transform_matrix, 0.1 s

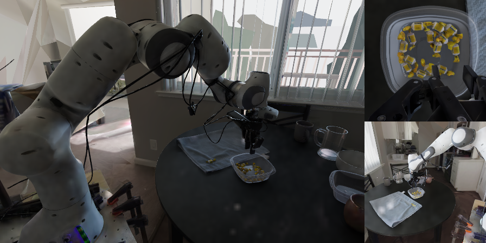R 710 -60 119, 1 -1 -100, 36 93 -1, 38. Camera 35 -514 601, 51 75 -41, 82 -57 -1
matrix: -0.934 0.356 0.014 0.710 0.356 0.934 -0.013 -0.060 -0.017 -0.007 -1.000 0.119; gripper: 0.038

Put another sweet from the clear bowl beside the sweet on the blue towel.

matrix: -0.900 0.436 -0.009 0.717 0.436 0.900 0.002 -0.066 0.008 -0.002 -1.000 0.118
